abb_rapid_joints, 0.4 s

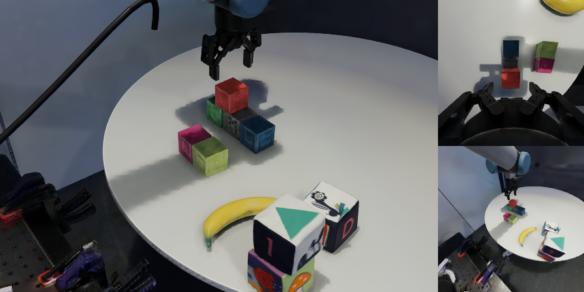R joints -181 -56 85 -118 -90 89, 683 118 147, -1 0 -100, -100 0 1, 85. Camera 40 -646 719, 49 62 -62, 78 -62 0
MoveAbsJ [-181.4,-55.9,84.6,-118.2,-89.7,88.6], vmax, fine, tool0;
g_MoveTo 84.9;

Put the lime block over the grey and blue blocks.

MoveAbsJ [-181.4,-57.6,83.5,-115.9,-89.8,88.6], vmax, fine, tool0;
g_MoveTo 85.0;
